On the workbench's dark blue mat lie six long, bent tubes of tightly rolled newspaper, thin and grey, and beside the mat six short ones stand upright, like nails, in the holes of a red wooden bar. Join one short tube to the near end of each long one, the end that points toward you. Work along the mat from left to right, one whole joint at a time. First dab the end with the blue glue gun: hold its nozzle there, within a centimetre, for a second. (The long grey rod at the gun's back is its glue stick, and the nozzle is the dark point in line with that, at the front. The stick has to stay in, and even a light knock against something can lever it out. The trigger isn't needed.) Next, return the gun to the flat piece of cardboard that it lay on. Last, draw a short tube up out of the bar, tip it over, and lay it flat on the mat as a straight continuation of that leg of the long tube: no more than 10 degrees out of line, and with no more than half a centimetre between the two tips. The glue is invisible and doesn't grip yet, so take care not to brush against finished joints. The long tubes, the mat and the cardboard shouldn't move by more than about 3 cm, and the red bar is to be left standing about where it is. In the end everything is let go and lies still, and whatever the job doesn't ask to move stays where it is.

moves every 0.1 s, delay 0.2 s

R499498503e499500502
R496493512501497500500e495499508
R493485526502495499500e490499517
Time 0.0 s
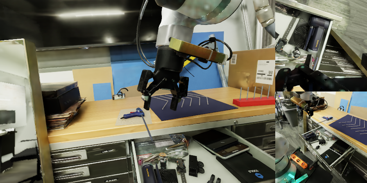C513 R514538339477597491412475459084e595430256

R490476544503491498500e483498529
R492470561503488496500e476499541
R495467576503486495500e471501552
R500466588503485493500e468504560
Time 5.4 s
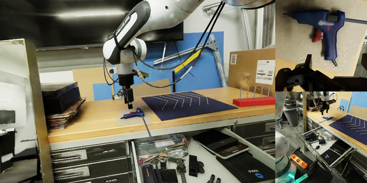C513 R486559414500600501527500404084e554465319

R499499498
R499498498
R500498498
R500498499
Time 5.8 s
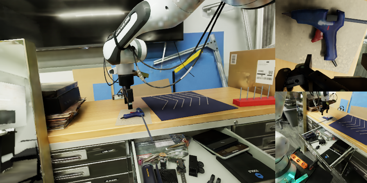C513 R486560413500600500527500404084e554465319

R500498499
R499507502500500500467
R498516504500500500467
R498526505500500500469
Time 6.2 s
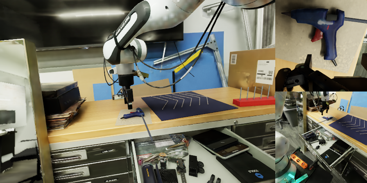C513 R485559413500600500527500404083e554465319

R497533506500500500479
R497532506500500500489
R498528505
R498521505
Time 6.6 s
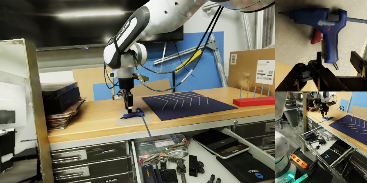C513 R485565413500600500527500404051e553466319

R499516505
R499511504
R499508504
R499506504
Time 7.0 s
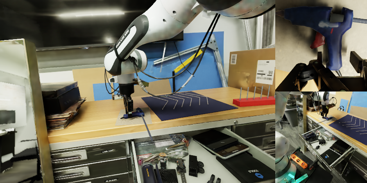C513 R485570414500600500527500404050e552469321

R499505504
R499505504500500500460
R499505504500500500460
R499505504500500500460
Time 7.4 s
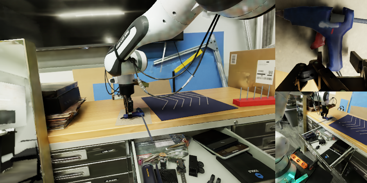C513 R485571414500600500527500404049e552469321

R499504504500500500463
R499504502499500499469
R499503502499500499469
R499503502500500499469
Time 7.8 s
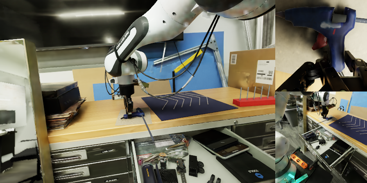C513 R485571414500600500527500404031e552469321

R499503502
R500503502
R500503501
R500503501
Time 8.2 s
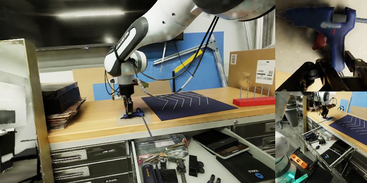C513 R485571414500600500527500404031e552470321

R500494501
R500484501
R500471501
R500459500
R501462499
R503469497
R504478495
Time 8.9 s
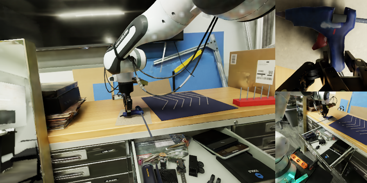C513 R484568416500600500527501404031e552470321

R505483493
R505484493
R505484493
R504485494
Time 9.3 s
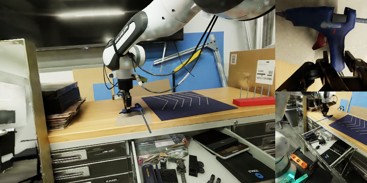C513 R484565416499600501527501404031e552469321

R504489495
R503494496
R503500496
R502503497
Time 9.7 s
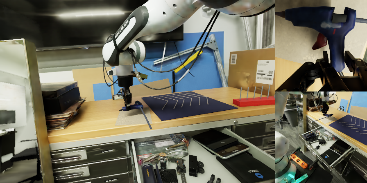C513 R484560415500600500527500404031e553468320

R502504498
R501502500
R500500502
R499499503
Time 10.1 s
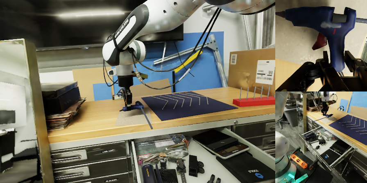C513 R485561414501600499527499404031e553467320

R499499503
R499500503
R499501502
R499501502
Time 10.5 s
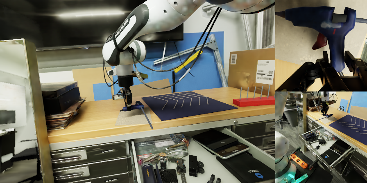C513 R485561414501600500527499404031e553467320

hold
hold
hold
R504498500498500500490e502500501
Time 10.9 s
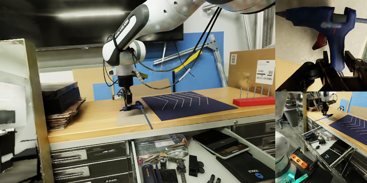C513 R485561415501600500527500404031e553466320

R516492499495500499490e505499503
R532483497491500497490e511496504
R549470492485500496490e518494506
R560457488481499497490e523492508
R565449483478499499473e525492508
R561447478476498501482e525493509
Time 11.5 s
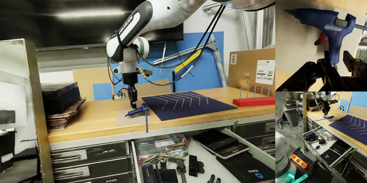C513 R495557414506600493524492403023e556465320

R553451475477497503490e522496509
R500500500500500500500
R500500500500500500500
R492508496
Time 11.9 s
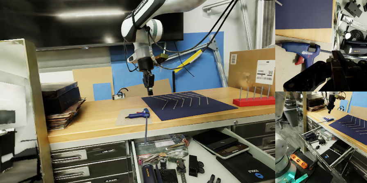C513 R515542410510597476522474406000e563461321

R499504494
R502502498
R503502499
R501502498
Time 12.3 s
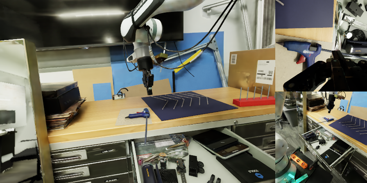C513 R514542410510597477522476405000e563460320

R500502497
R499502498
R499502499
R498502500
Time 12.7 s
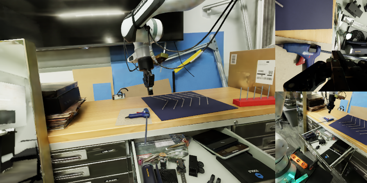C513 R515542409510597477521475406000e563460320

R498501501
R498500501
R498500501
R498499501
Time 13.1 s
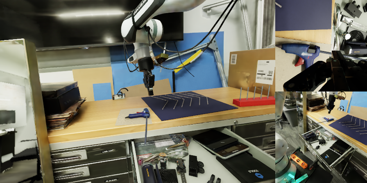C513 R515543409511596476521474406000e563460320

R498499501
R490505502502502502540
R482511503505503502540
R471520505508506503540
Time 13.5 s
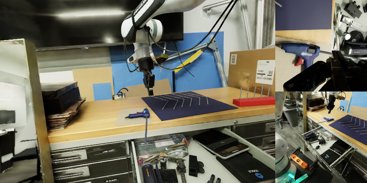C513 R515543409511596476522474406002e562461320

R463527504511509503538
R466527501510509503529
R469525499510509503520
R474522499509509503511
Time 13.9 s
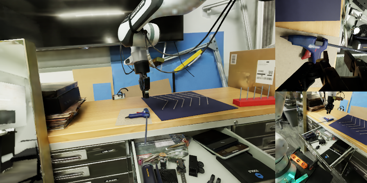C513 R507547411507598482520481404035e561461320

R478518500509508503500
R482515499508508502500
R486512499506507502500
R489510498505506501500
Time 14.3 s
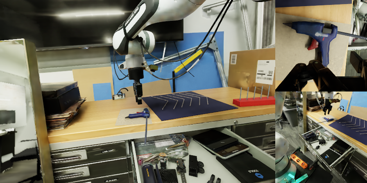C513 R499554412504599490515489402051e558462319

R491509499505505501500
R492508499505505501500
R493508499505505501500
R493508499505505501500
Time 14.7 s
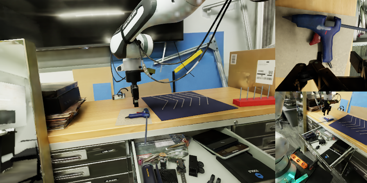C513 R495556412502600493512493401051e557462318

R493508499505505501500
R495507499504504500500
R497505499503504500500
R499504499503503500500
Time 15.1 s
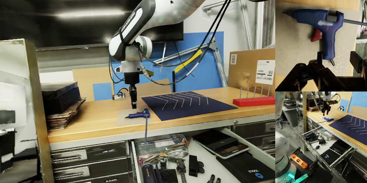C513 R492558412500600495511495401051e557462318

R500503500503503500500
R501502500503503500500
R501502499503503499500
R502501498502502499500
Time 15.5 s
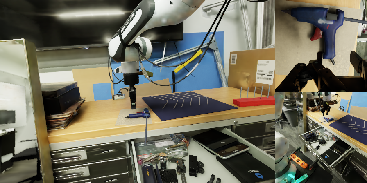C513 R492559412500600496510496401051e556462318

R502500498
R503498498
R503496499
R503496499
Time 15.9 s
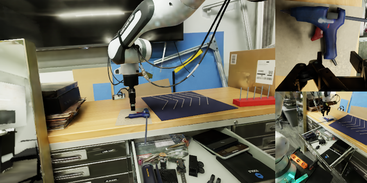C513 R491560412500600498508498400051e556462317

R502497499
R502499499
hold
hold
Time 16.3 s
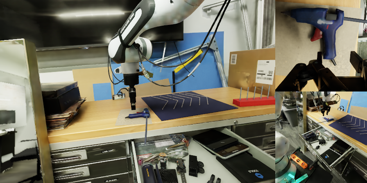C513 R492559412500600498508498400051e556461317

hold
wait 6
R498510504501501500500
R497519506
R496529506
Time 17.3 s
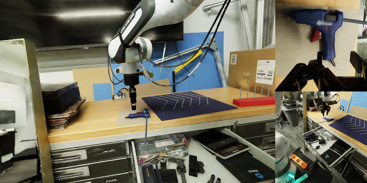C513 R492559412501600498508498400051e556461317

R496535506501501501500
R497533505
R498527504
R498520503
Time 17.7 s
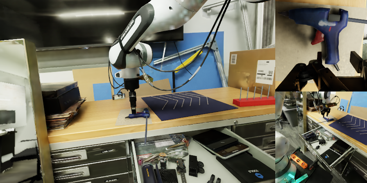C513 R492566413500600499507499400051e555463318

R498515503
R498510503
R498507503
R499505502
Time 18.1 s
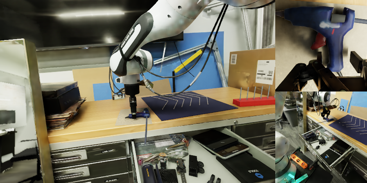C513 R492571413500600500507500400051e554465319

R499504502
R499504502500500500460
R499504502500500500460
R499504502500500500460
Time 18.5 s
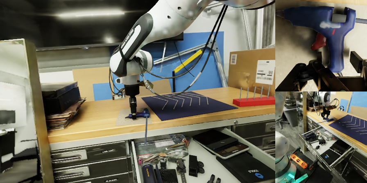C513 R492572413500600500507500400049e554465319

R499503502500500500462
R499503501500500500469
R499503501500500500469
R499503501500500500469
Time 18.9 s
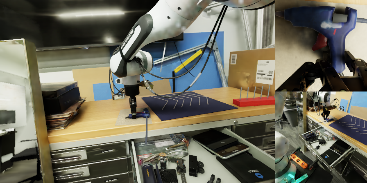C513 R491572413500600500507500400031e554465319

R499503501
R499503501
R499503501
R499503501
R499493502
R499483501
R499471502
R499458501
R501460499
R502466497
R504475495
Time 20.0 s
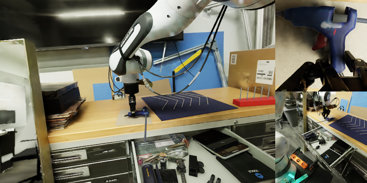C513 R490569415499600501507501400031e554465319

R505480494
R505482493
R505482493
R504484494
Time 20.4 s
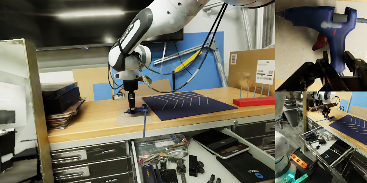C513 R490566415499600501507501400031e555464319

R503487496
R503494497
R502499498
R502503498
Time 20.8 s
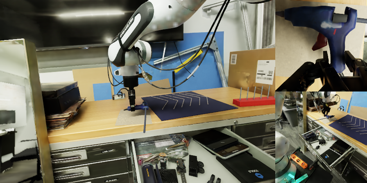C513 R491561414500600500507500400031e555463318

R501504499
R501503499
hold
hold
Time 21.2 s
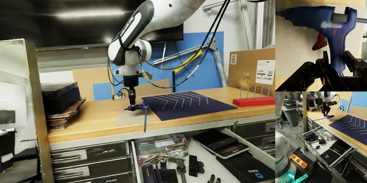C513 R491561413500600499507499400031e555462317

hold
hold
hold
hold
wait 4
